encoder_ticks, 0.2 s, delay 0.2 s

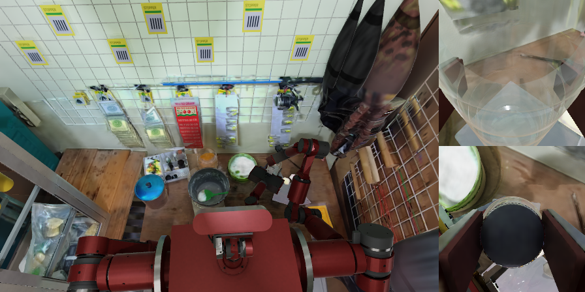R joints 135 -99 -78 -100 -6 123 -31, 509 -272 188, 36 13 -92, 37 -93 1, 38. L joints -92 -135 138 -45 82 29 -62, 508 -270 98, 75 -54 -37, -58 -81 -1, 63. Camera -113 20 1267, 55 -1 -83, -6 -100 -3
3581,926,1160,909,1982,3446,1692,38,1001,511,3619,1539,2986,2383,1342,63

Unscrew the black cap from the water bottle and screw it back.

3624,1001,1180,992,2158,3506,1443,0,1001,511,3619,1539,2986,2383,1342,23
